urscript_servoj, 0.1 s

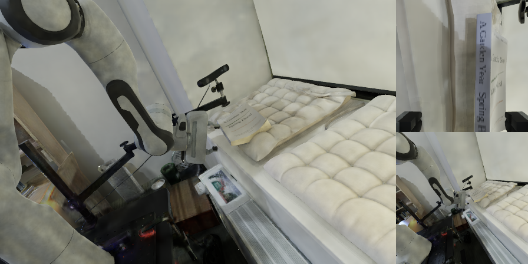R joints 22 34 22 -133 -130 117 112, 448 315 62, 90 -3 -44, 44 3 90, 78. Camera 413 -374 445, -2 90 -43, 91 -17 -39
servoj([0.3853, 0.5992, 0.3811, -2.3293, -2.2711, 2.0478, 1.9515])
rq_move(2)

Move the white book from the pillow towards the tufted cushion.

servoj([0.3895, 0.5967, 0.3772, -2.3040, -2.2857, 2.0033, 1.9858])
rq_move(0)
